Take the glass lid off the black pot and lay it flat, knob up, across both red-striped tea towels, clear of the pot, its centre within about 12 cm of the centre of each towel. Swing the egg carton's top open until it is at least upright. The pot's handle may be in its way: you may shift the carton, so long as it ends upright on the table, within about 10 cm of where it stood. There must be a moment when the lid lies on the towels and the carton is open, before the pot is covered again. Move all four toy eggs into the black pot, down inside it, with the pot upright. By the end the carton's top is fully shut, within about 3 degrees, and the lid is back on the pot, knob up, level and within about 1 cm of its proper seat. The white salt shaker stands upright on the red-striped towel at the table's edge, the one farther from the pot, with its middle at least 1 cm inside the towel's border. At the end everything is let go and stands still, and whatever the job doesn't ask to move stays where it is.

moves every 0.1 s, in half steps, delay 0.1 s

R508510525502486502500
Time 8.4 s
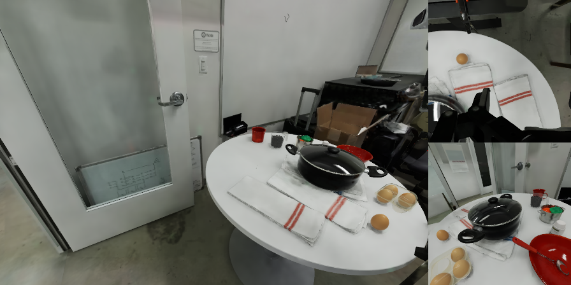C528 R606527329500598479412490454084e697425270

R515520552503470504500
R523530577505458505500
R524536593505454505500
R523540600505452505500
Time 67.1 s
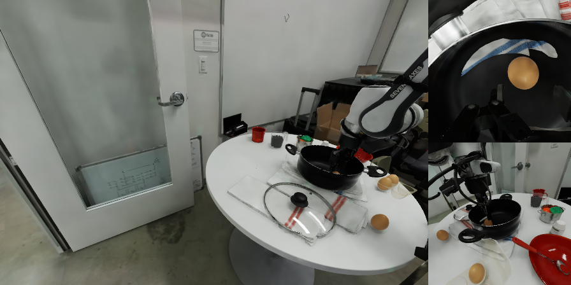C528 R633608398499600503407500462055e661452335

R511398482506528497500
R511400478506530497500
R532420472508532499500
R556436468508534499500
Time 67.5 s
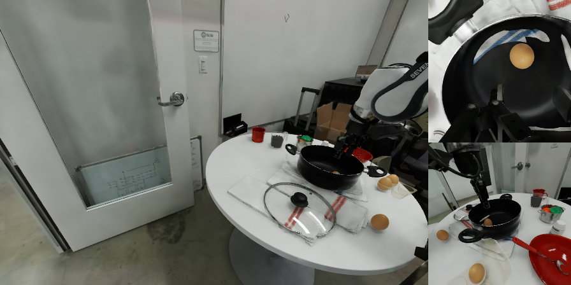C528 R635593399499600509404501473055e665442326

R578462467508532499500
R586478471510530500500
R589490473512530500500
R587496475512530500500
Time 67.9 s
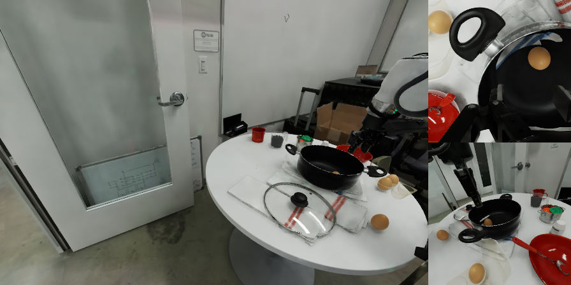C528 R646587395501599513401502488055e669436319

R583496476512528502500
R582494478512528502500
R582494480514528502500
R584492482514528502500
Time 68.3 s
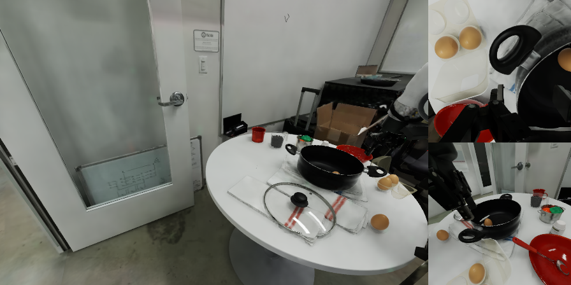C528 R661587392503598519400502501055e672435317

R582492482514528502500
R583494484512528502500
R583494486512528502500
R585496488512528502500
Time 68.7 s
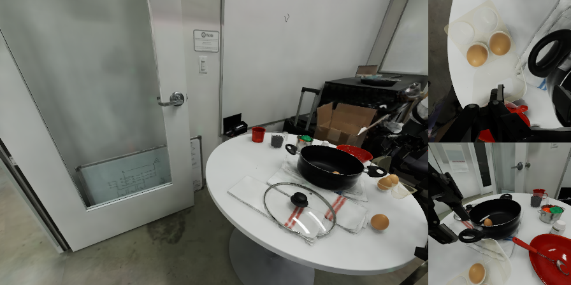C528 R675587388505597525401502514055e674434316

R582514490515530504500
R580532493515532504500
R565560499514532502500
R550584506512530500500
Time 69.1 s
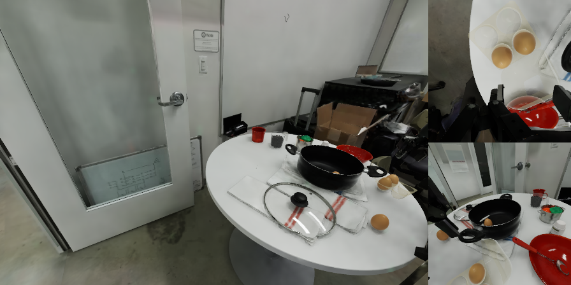C528 R687588385507595531404498527055e676435320

R534604519508522499500
R523614531504512497500
R516592536502508498500
R515586544
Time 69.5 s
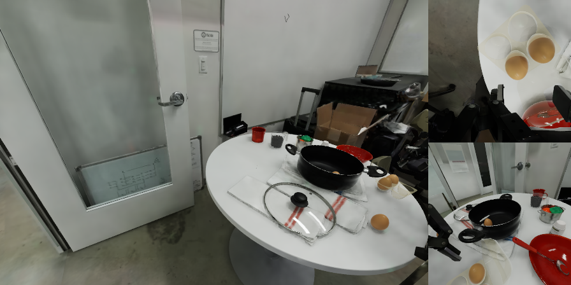C528 R691598384509594534407496536055e674444332

R512578545
R511570543
R511566541
R510560537
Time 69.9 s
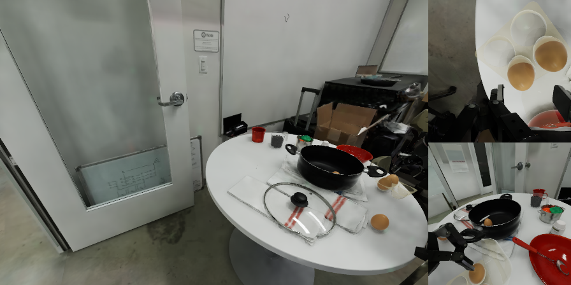C528 R692607387510594533407497537055e672453341

R510554533
R507544529
R506538525
R506536525
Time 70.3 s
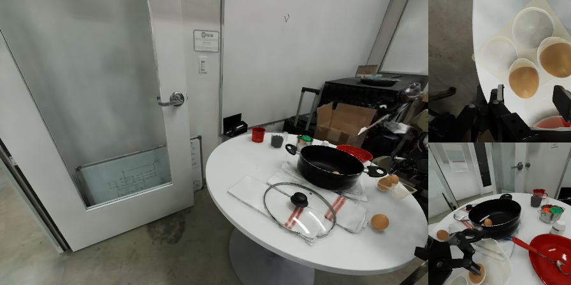C528 R693612389510594533407497537055e672458345

R506536525
R506538525
R506538525
R506534523
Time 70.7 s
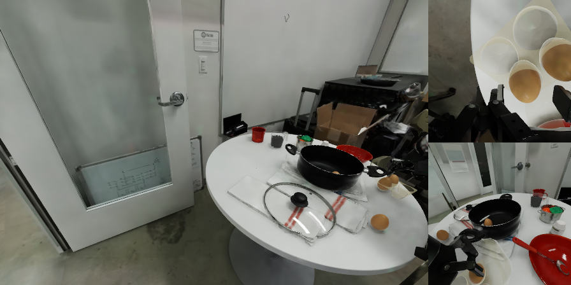C528 R693614390511594533407497537055e672461347

R506528523
R504522522
R503518520
R503516520
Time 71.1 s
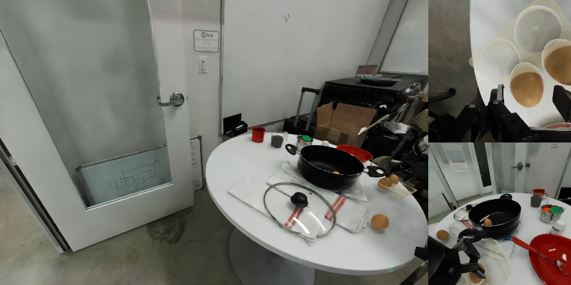C528 R694616391511594533407498537055e672463348

R503516520
R503514518
R502512512
R499506508
